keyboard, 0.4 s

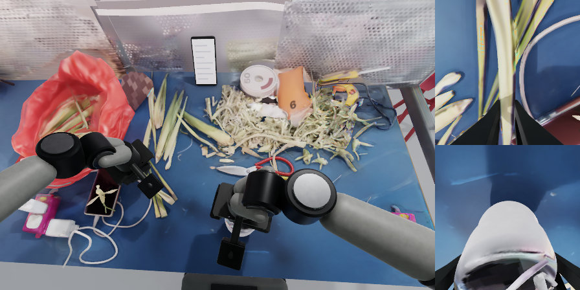R 19 543 101, 0 100 -2, -96 1 27, 71. L -239 589 220, 0 100 0, -72 0 -70, 14. Camera 638, -6 89 45, 100 6 0

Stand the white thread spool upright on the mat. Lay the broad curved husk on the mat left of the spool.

R> a48 f15 s16 q2 x5 L> x2
